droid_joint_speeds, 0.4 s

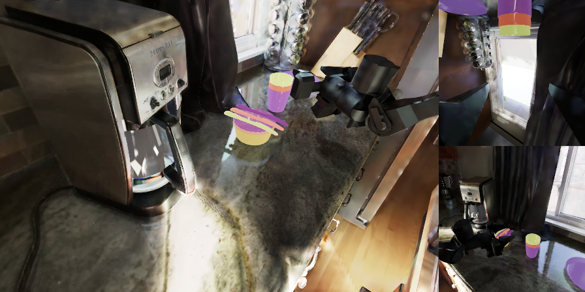R joints -4 86 41 51 25 178, 433 -102 189, 87 -48 9, 49 87 0, 85. Camera 189 547 420, 52 -60 -61, -75 -67 2

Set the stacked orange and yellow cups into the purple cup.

done
